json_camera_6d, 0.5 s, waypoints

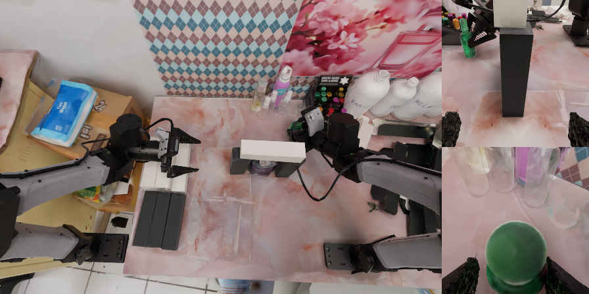R 254 -61 739, -39 -40 83, 86 -47 18, 51. L -73 24 618, 97 11 20, -3 93 -36, 83. Camera 725, -1 -36 -93
{"right": {"position": [0.254, -0.061, 0.739], "rotation": [-0.320, -0.784, -0.531, 0.865, -0.471, 0.175], "gripper": 0.051}, "left": {"position": [-0.073, 0.024, 0.618], "rotation": [0.223, -0.341, -0.913, -0.035, 0.933, -0.357], "gripper": 0.083}}

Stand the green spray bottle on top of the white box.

{"right": {"position": [0.253, -0.066, 0.737], "rotation": [-0.318, -0.780, -0.540, 0.865, -0.472, 0.173], "gripper": 0.040}, "left": {"position": [-0.072, 0.024, 0.618], "rotation": [0.222, -0.340, -0.914, -0.036, 0.934, -0.356], "gripper": 0.083}}
